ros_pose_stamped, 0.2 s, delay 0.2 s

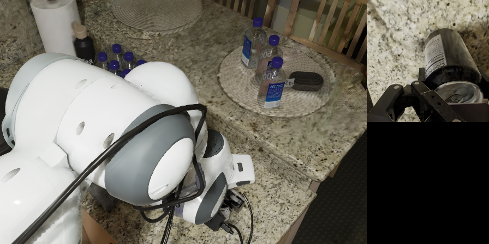R 518 -66 83, 26 -5 -96, 20 98 0, 67. Camera 4 -232 985, 59 32 -74, 48 -88 0
pose: {position: {x: 0.5180, y: -0.0662, z: 0.0832}, orientation: {x: 0.097, y: 0.986, z: -0.014, w: 0.132}}
gripper: {position: 0.0668}

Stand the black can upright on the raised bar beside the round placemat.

pose: {position: {x: 0.5252, y: -0.0702, z: 0.1590}, orientation: {x: 0.097, y: 0.986, z: -0.013, w: 0.132}}
gripper: {position: 0.0270}
